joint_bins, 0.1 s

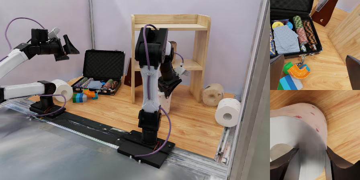R joints 12 81 58 -45 10 42, 292 -256 111, 39 -10 -92, -51 -85 -12, 34. L joints -5 11 36 -33 0 -27, 190 271 280, 99 -10 -14, -3 -89 46, 91. Camera -668 -616 553, 80 45 -38, 49 -87 0

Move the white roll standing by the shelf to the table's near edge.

127 127 128 128 127 127 75 128 128 128 128 128 128 255
